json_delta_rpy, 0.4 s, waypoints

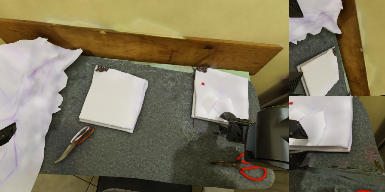R 371 -284 56, 45 -3 -89, -89 5 -45, 26. L 266 442 238, 73 -32 -60, -41 -91 0, 108. Camera 157 12 758, 38 4 -92, 11 -99 0

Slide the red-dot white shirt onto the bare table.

{"right": {"position": {"x": 4.0, "y": -0.4, "z": -8.5}, "rotation": {"roll": 0.1, "pitch": 0.0, "yaw": 0.0}, "grip": 0.24}}
